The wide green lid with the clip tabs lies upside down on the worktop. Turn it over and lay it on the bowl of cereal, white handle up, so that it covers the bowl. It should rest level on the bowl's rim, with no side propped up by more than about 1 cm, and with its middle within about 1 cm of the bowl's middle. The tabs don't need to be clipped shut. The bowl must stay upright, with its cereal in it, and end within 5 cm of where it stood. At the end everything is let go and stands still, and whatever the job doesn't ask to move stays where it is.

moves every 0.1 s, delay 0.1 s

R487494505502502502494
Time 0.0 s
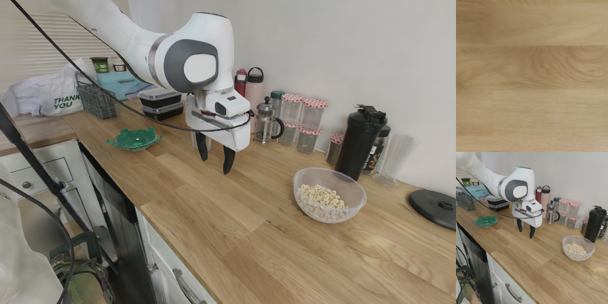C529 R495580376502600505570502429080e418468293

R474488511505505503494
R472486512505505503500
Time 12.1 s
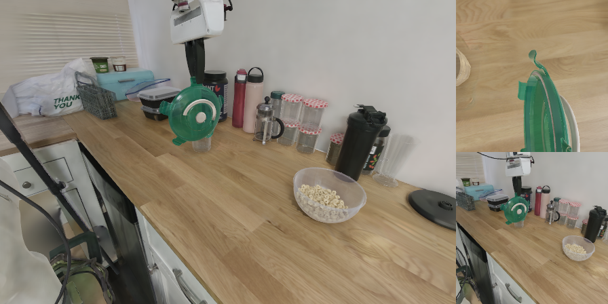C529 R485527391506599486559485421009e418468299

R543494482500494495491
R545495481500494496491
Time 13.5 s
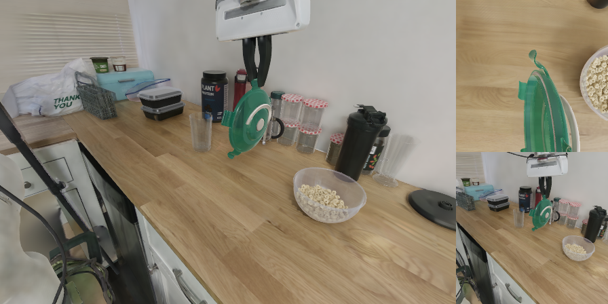C529 R520524372510599490575486435009e424468299

R553500486498494497491
R558500484498493497491
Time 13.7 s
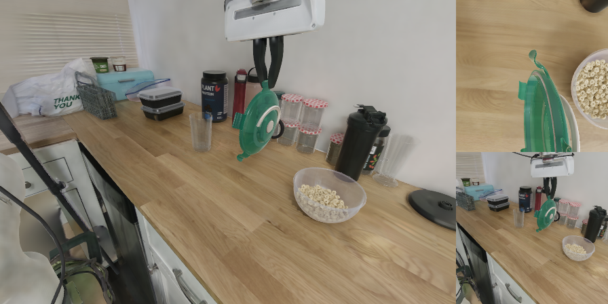C529 R526524369511599491577486438009e427468300

R550500487498494497491
R552501486497494497491
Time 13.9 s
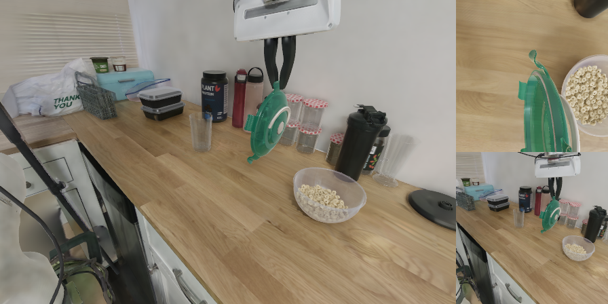C529 R532524366511599492579486440009e429468300

R553502485497493497491
R557502483497493496491
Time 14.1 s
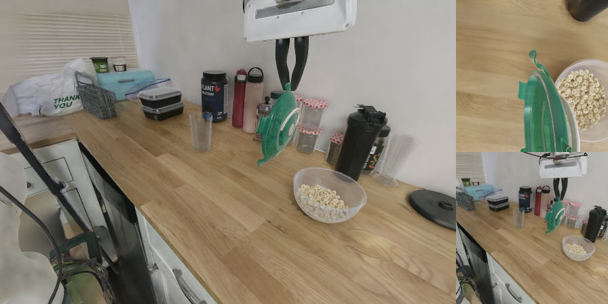C529 R537524364511599492581486442009e431468301

R550502486497494497491
R552502485497494497491
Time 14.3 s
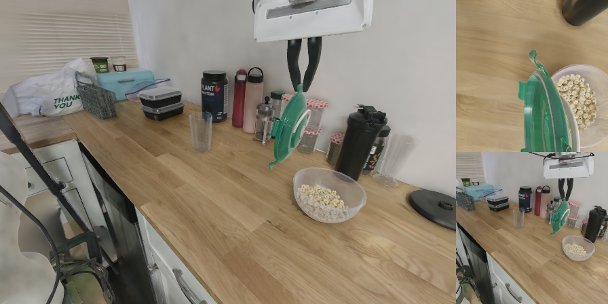C529 R543524361512599493582486445009e434469302

R553502484497493497491
R558502482497493497491
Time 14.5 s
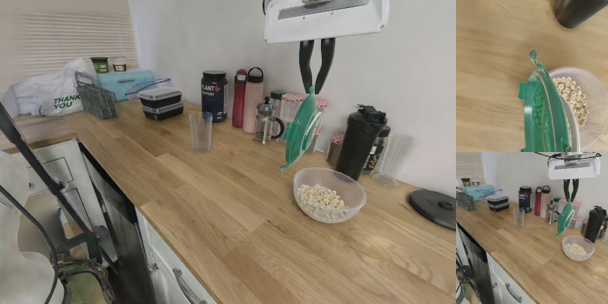C529 R548524359512599493584486448009e437469303

R550503485497494497491
R552504485498494497491
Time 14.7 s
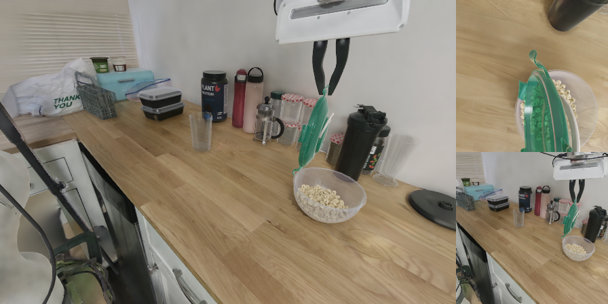C529 R554524356513599493586486451009e440470304

R553504485498494497491
R557504484498493498491
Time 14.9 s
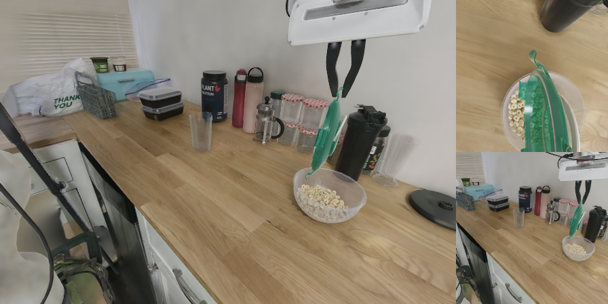C529 R559524354514599493587485453009e443471304

R548504487498494498491
R548504489498495498491
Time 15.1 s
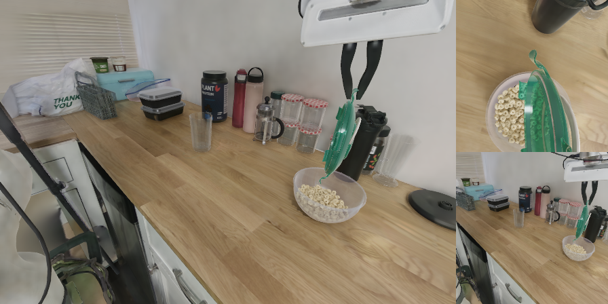C529 R565524350514599493589484456009e447472305

R544505491499495499491
R542504492499495499491
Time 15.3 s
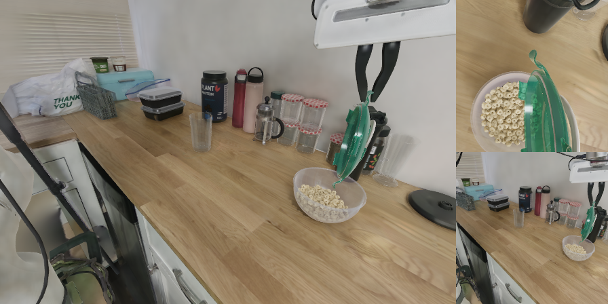C529 R569525349515599493589484458009e450473306

R538504492499496499491
R534505494500496499491
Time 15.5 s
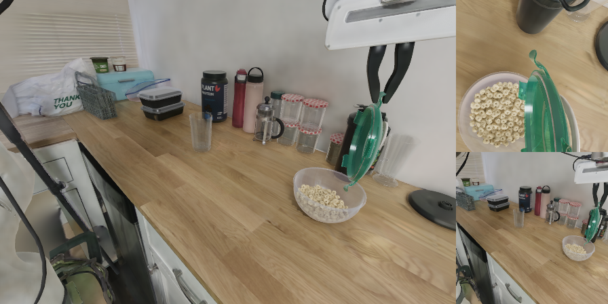C529 R574525347516599493590483461009e453474307

R529505496500497500491
R525504497
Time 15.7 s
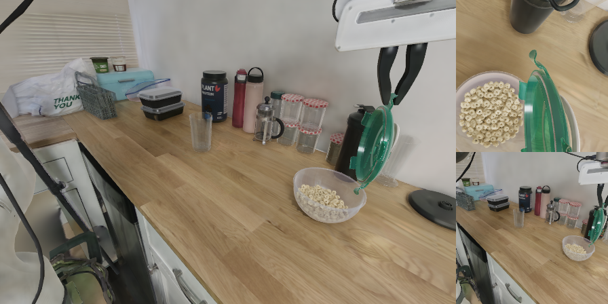C529 R577525346516598493591483462009e455475307

R522504498500498500491
R520504498
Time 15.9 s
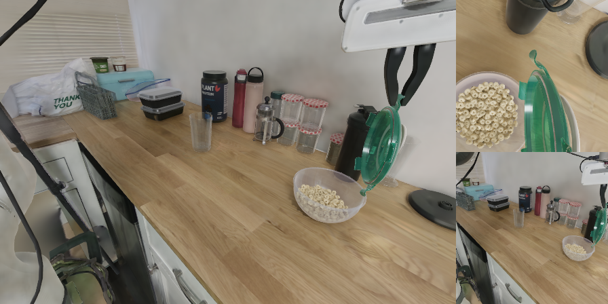C529 R579525345517598493591482463009e457476308

R518505498
R518505498500498501491
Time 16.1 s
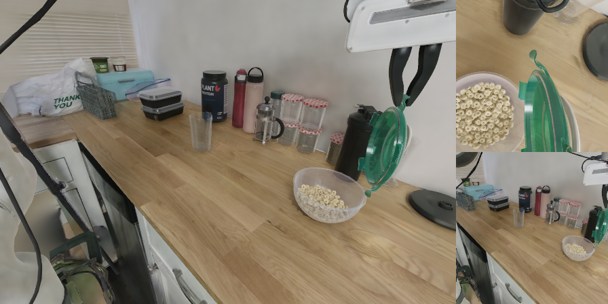C529 R581525344517598493591482464009e458476308

R516505498
R514505499
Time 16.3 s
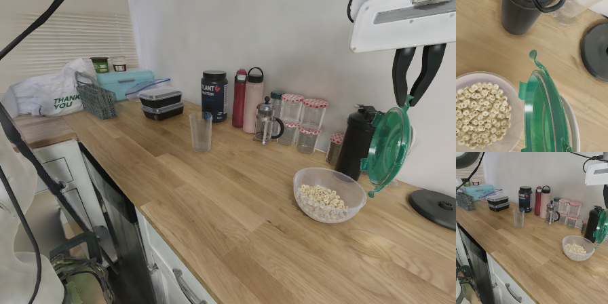C529 R582525344517598494592482464009e459477308

R512505500
R510505501
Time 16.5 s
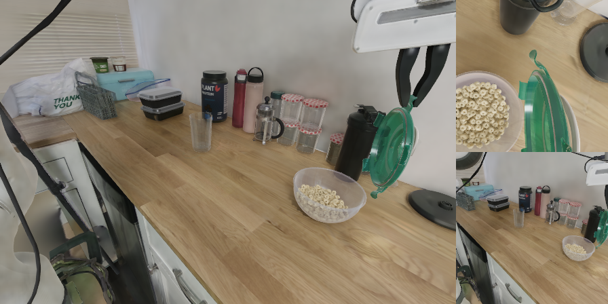C529 R583525344517598494592482465009e460477308

R509505502
R508505501
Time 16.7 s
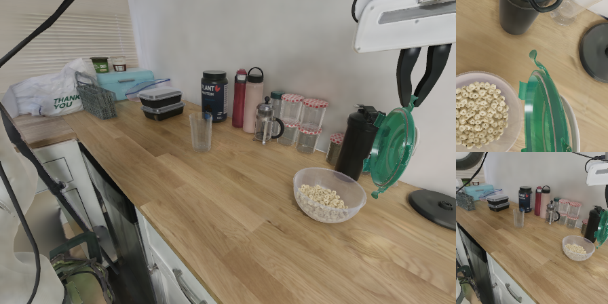C529 R583525344517598494592482465009e460477308

R508505501
R506504501
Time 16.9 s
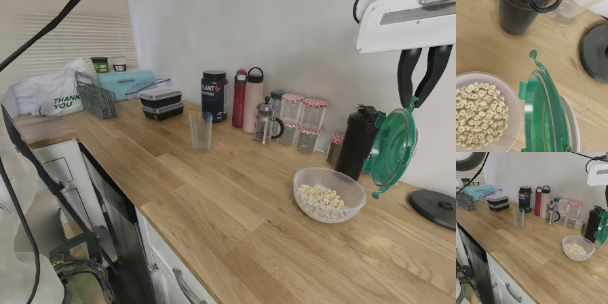C529 R584526344516599494592483465009e461478308

R504502501
hold
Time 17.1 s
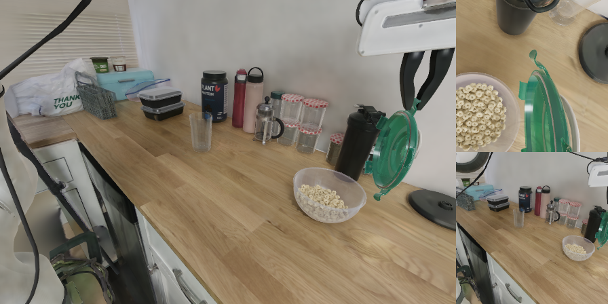C529 R585527344516599494592483465009e462479309

R499498501
R497498500
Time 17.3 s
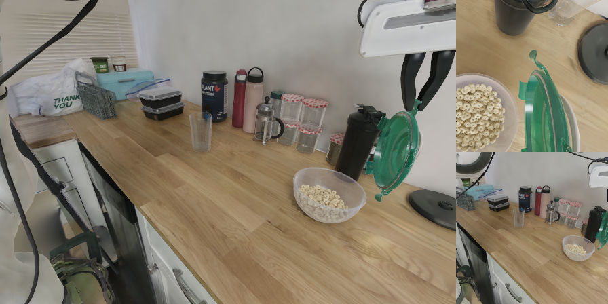C529 R585526344516599494592483465009e463479309

R497499500
R497500500
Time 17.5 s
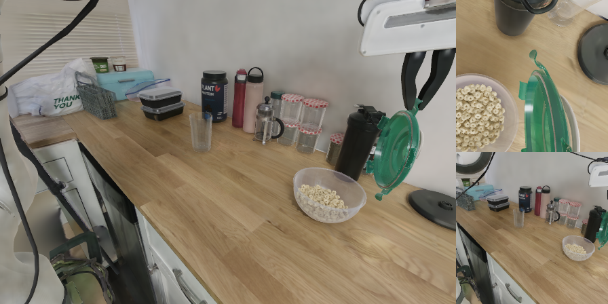C529 R585526344516599494592483465009e463479309

R497500500
R497500500
R497500499
R498500499
R498500498
R503509497498500496491
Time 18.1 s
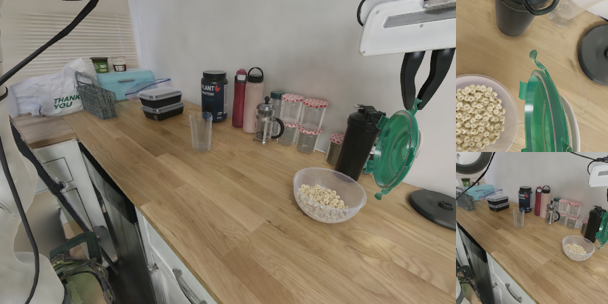C529 R585526344516599494592483465009e463479309

R508519496497500492491
R503525498494500485491
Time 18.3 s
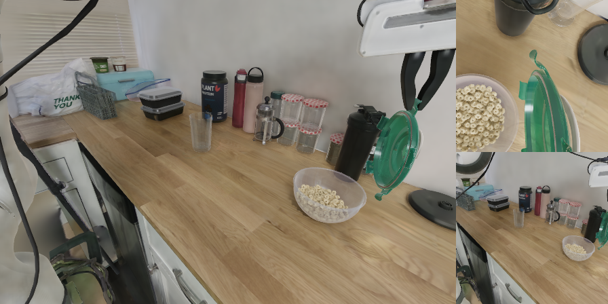C529 R586527344517598494592482465009e462479309

R494528498491500479491
R474521503490501477491
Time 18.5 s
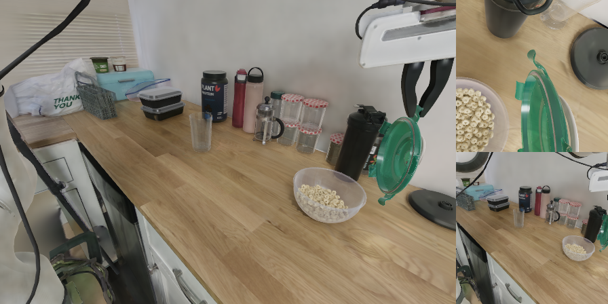C529 R589532344526596491590473466009e459477308

R456512509491501478491
R445505511492500478491
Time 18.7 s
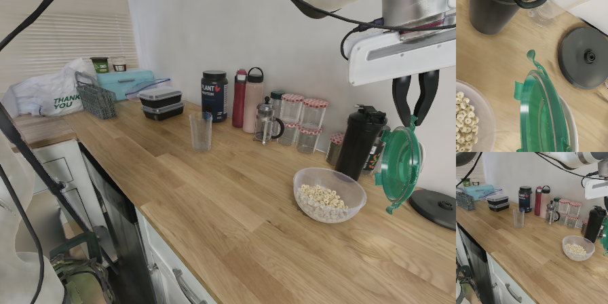C529 R586535346535593486587462467009e453474307

R442500512492500478491
R444503512492499477491
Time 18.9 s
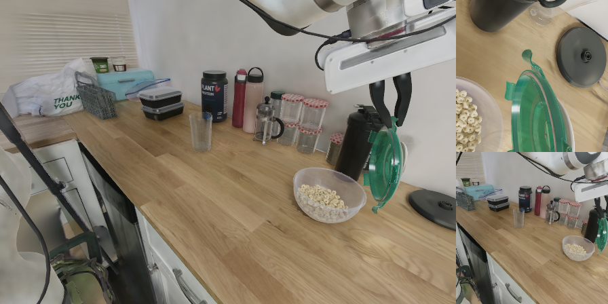C529 R579536348544588482582453469009e444471304

R447507513493499477491
R452514513493499477491
